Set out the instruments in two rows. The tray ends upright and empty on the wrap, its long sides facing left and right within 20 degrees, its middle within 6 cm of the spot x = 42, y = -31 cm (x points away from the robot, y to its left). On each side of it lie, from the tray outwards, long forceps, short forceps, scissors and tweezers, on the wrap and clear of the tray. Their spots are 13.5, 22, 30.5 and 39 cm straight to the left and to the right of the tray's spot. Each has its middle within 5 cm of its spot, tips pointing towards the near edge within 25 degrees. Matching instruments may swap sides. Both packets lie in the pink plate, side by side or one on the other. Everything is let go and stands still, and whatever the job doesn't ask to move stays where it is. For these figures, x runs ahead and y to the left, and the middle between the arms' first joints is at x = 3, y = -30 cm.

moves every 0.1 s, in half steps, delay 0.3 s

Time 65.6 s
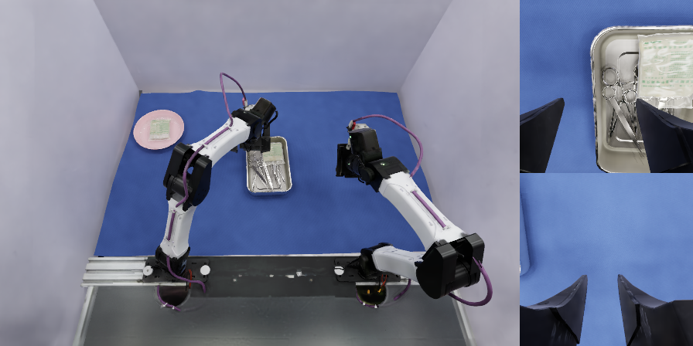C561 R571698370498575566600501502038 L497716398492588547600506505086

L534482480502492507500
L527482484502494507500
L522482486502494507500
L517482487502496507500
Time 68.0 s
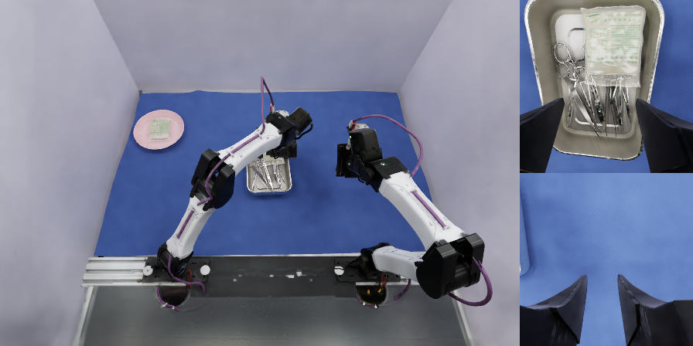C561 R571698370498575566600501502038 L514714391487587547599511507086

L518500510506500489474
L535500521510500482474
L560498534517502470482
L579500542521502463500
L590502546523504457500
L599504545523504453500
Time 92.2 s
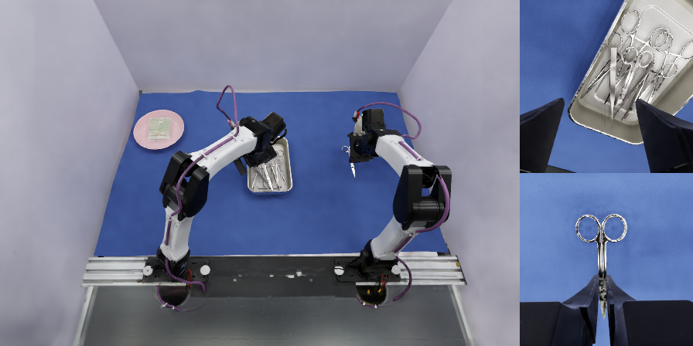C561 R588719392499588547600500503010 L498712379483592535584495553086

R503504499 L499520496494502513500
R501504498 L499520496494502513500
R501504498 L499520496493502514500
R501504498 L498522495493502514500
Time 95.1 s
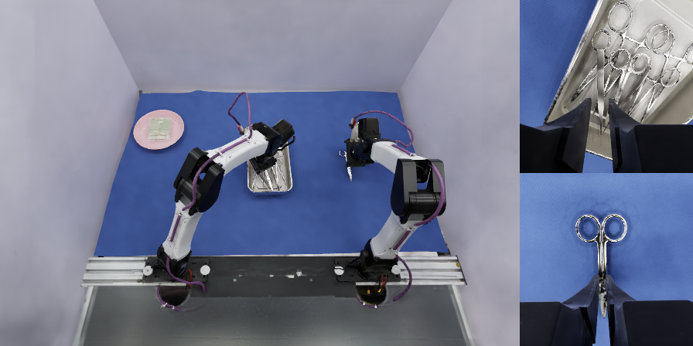C561 R588731392499588548600500502010 L502722381479592534585499553022

L500540494497502503500
L498540493
L496538492
L498532495
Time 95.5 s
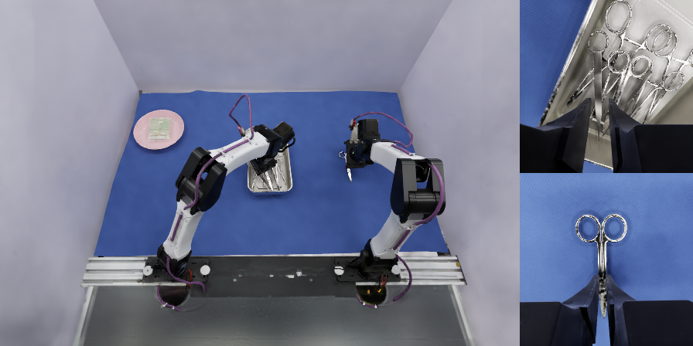C561 R588731392499588547600500502010 L503725381479592534585499553022

L498526495
L498524495
L496526492496502505500
L496526492496502505500
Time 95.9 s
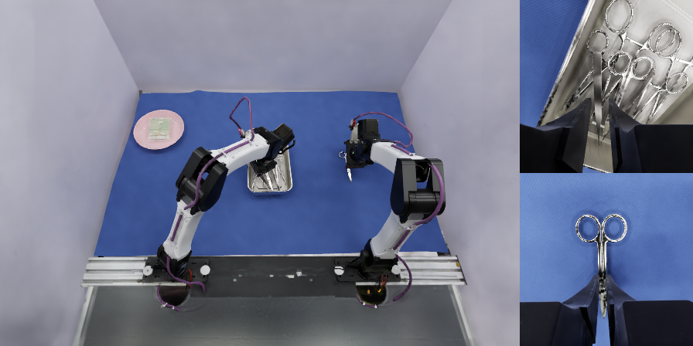C561 R588731392499588547600500502010 L503727381480592535585499553022

L496522492496502505500
L496516494
L498504499
hold
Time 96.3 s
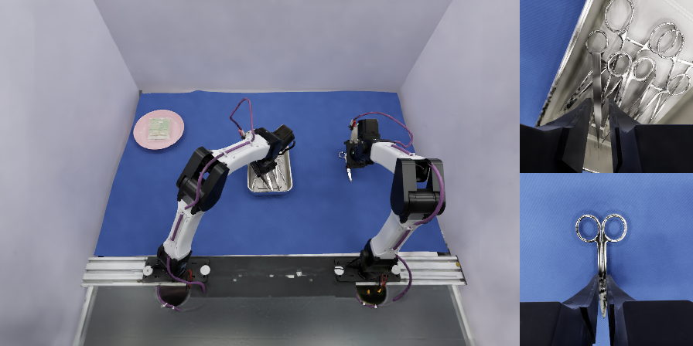C561 R588731392499588547600500502010 L503729380479592534585501552022

hold
R500498500500500500524 L500500500500500500479
R500498500500500500524 L502500501500500500479
R500498500500500500521 L500502500500498500488
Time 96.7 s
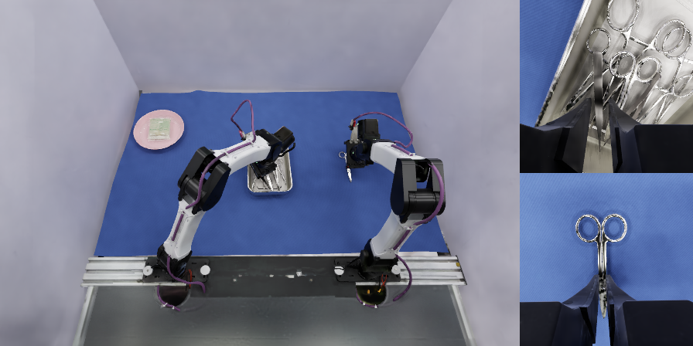C561 R588731392499588547600500502010 L503730380478592533585501552022

R499496502 L503502499498498499493
R499494502 L504502499501498498493
R499490502 L504502501501498498493
R499462502 L495500496
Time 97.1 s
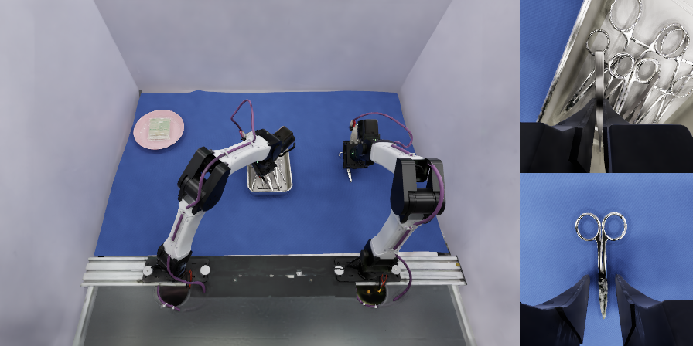C561 R588732391499588547600500502032 L503729380478592534585501552009

R499436502 L485500488498498499493
R480414504 L478498484
R459398509 L469496479497500501493
R452412505 L467494478
R430440495 L471482479494502504493
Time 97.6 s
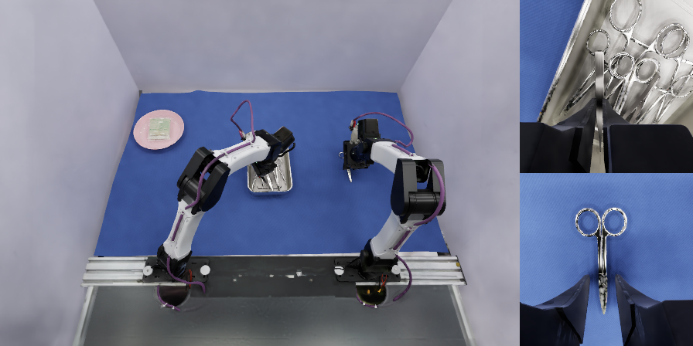C561 R588728391499589546600500502032 L503730380479591535585499552009

R420462487 L476470483494502504493
R412470486 L478460484494500504493
R407466493 L480434485495500502493
R409462500 L483410488
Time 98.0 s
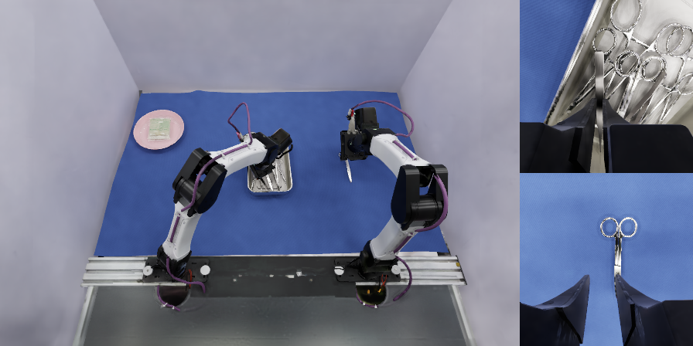C561 R579718392498588548600500503032 L502729379480591536586498551009

R411466501501506498500 L490386492
R412476497499506497500 L496368499
R412488493495506496500 L496362499502498494493
R412494491493506495500 L495364496502498494493
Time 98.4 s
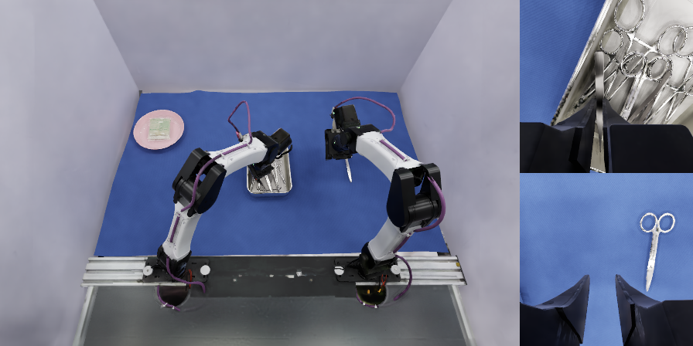C561 R564713391497587549600501505032 L499726377476592532586504551009

R413498489493504495500 L465394496501504496493
R413500487493502495500 L437426497501510498493
R415504483491502495500 L413450500501514498493
R415508483491500495500 L403472505503516497493
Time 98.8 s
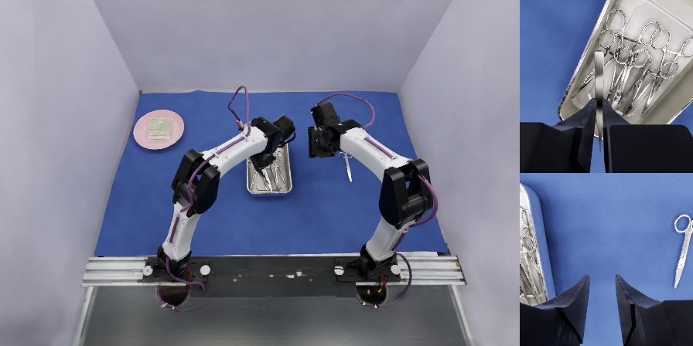C561 R549711391496588548600501506032 L501711379478591534586502550009

R415514481491498495500 L414486515507520492493
R417516478489496494500 L425496521508524490493
R443514482491498495500 L455490525510520489493
R448510484493498495500 L456488529511520487493
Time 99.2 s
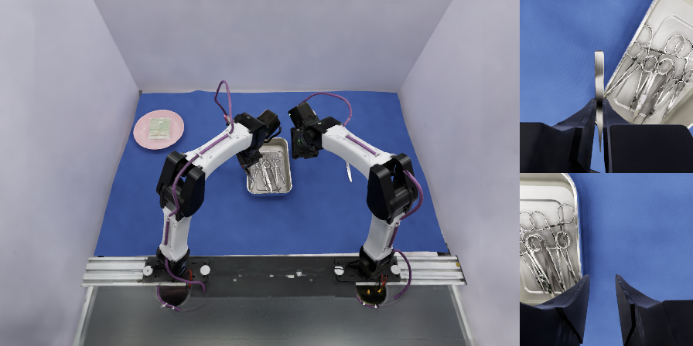C561 R535712389495589545600501509032 L485710377475591533589508546009

R455510484493498495500 L452486528513522486493
R444510485493498495500 L436488526512522485493
R451508487496498494500 L450478527513516487493
R470508488496498494500 L453474532513518486493
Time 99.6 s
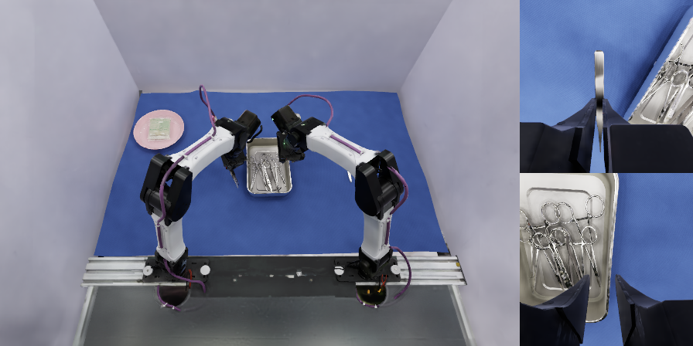C561 R526714387494591541599502511032 L474714379478591534592508538009

R493504491496500494500 L452478530513520487493
R501500496498502495500 L436486526511522487493
L447480526512516489493
L450476529515518488493
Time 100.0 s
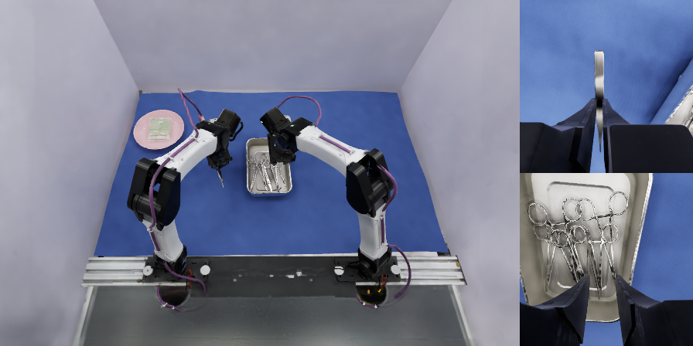C561 R520715385493592539599502513032 L463716380482591536595507532009

L451476532515522488493
L436480531515524488493
L448478529514518490493
L448478529516520491493
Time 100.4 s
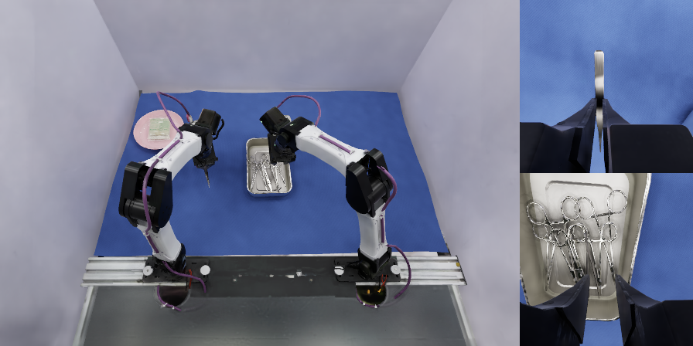C561 R520715386494592539599501512032 L452717382484592537596506526009

L449478531516522491493
L436480533517524489493
L445476532518518491493
L447478532518520491493
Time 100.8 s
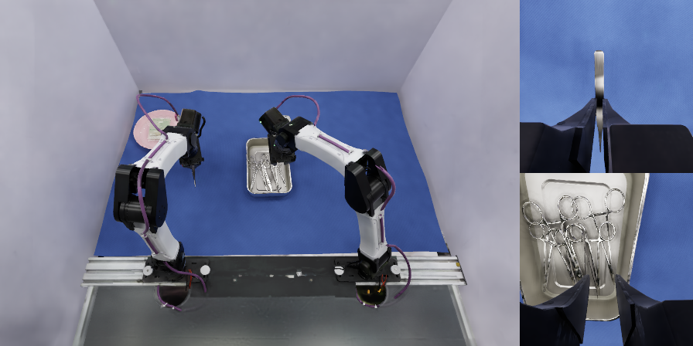C561 R520715385496592539599500512032 L441719383488592537598505520009

L451480532518522491493
L446482534516522491493
L445484532515520493493
L458486530513520492493
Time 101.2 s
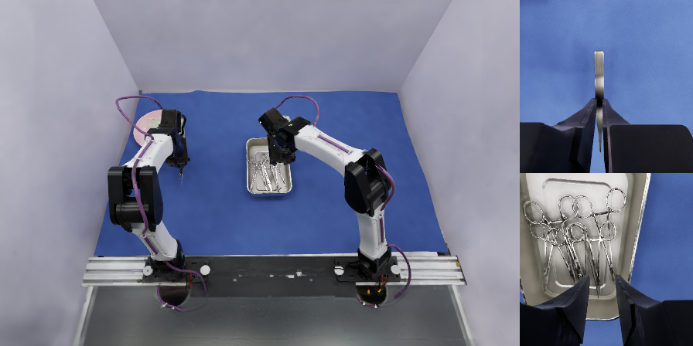C561 R520715385496592539599500512032 L430720385491591540599503515009

L472488533513518492493
L477484535513516492493
L481480536515514493493
L484474539517512493493
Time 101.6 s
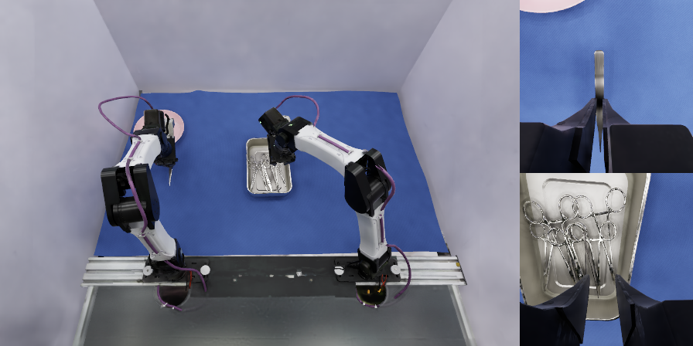C561 R520715385496592539599500512032 L420721385493591540599503510009

L486470542519510494493
L486468542519508494493
L484468541519508494493
L486468542519506494493
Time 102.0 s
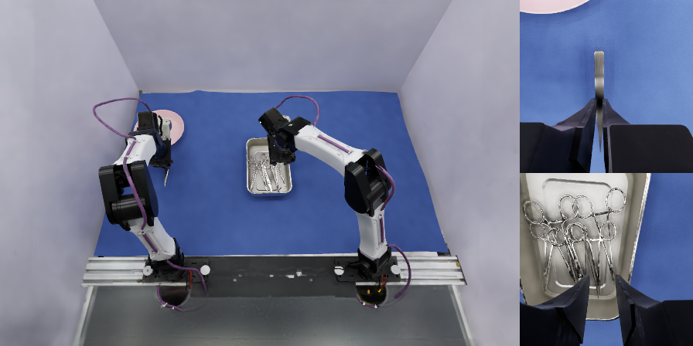C561 R520715385496592539599500512032 L417723385495592539600502506009

L489466543519506494493
L496466543519506494493
L498464542519504494493
L499464540517504493493
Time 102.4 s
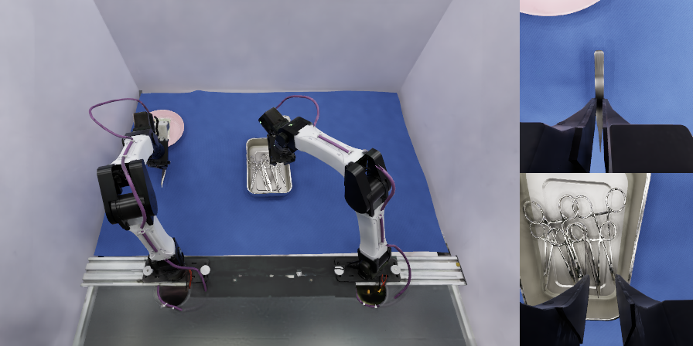C561 R520715385496592539599500512032 L415723385496592540600502505009

L499464540517502493493
L499464540517502493493
L500470532515502494493
L502482520510502495493
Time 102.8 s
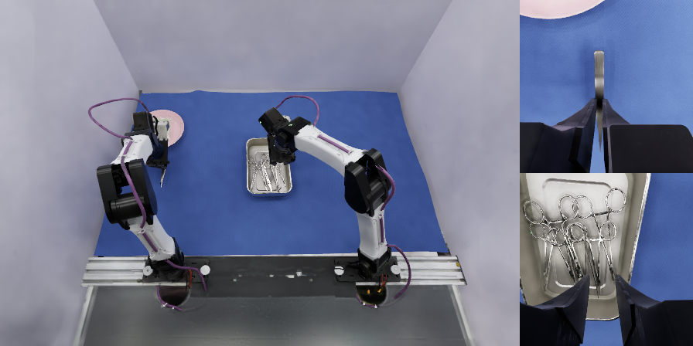C561 R520715385496592539599500512032 L415723386497591541600502503009

L503492510
L503496503
L501496503
L499496502
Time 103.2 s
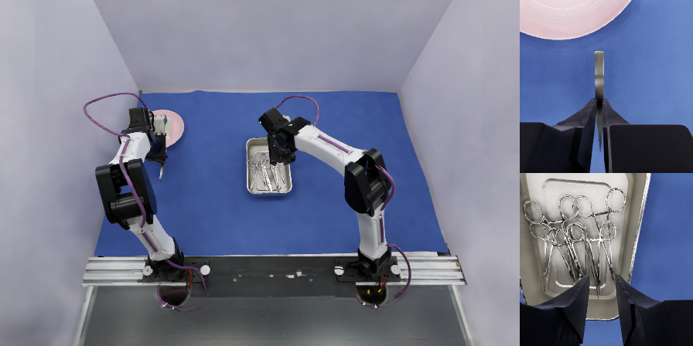C561 R520715385496592539599500512032 L415720390500589546600499503009

hold
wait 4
R478508507500496500483 L498520499
R456518512500492500483 L498540499
R459520509501492498487 L499540497
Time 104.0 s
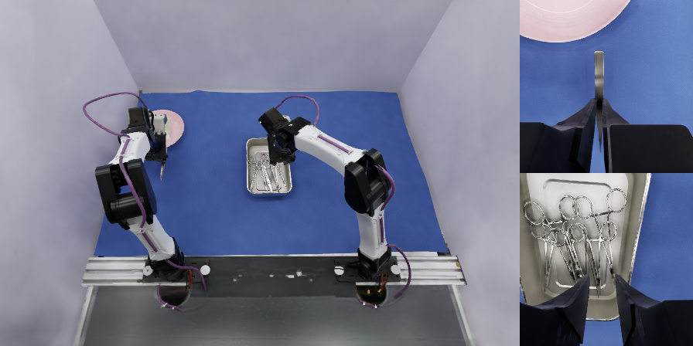C561 R520715385496592539599500512032 L415719391500588547600498502009

R471540498497492497500 L501558490
R490548492497494497500 L504568482492500499493
R494550498 L502572482492500499493
R499546497 L503560480492500499493
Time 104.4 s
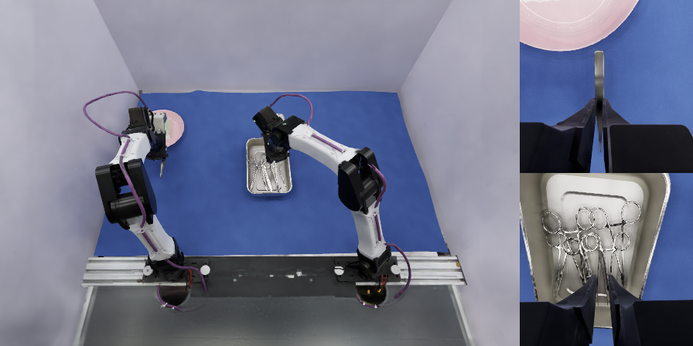C561 R513717387494592540599500515015 L414720393499586550600499502009

R503548492496496494500 L502548482492500499493
R505548491496496494500 L501540484494500500493
R508546488496496494500 L502542482492500499493
R508544488496496494500 L503546478490500499493
